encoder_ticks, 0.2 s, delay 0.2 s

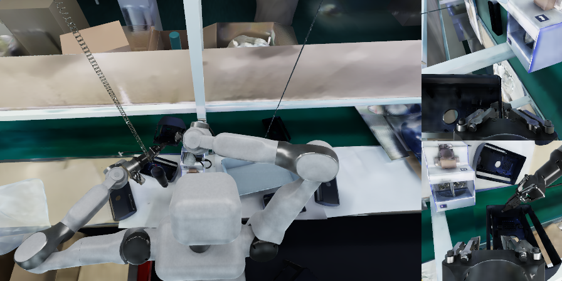R joints -91 -66 98 111 19 0 -55, 439 79 357, 56 29 -78, 0 94 35, 37. L joints 128 -4 -84 -124 29 -12 -4, 487 174 233, 71 -68 -20, 7 35 -93, 5. Camera -91 -48 1183, 52 0 -85, -4 -100 -2
1013,1296,3157,3305,2269,2052,1425,37,3505,2007,1089,640,2375,1909,2005,5

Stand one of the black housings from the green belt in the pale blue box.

976,1276,3137,3268,2239,2065,1447,36,3505,2007,1089,640,2375,1909,2005,0
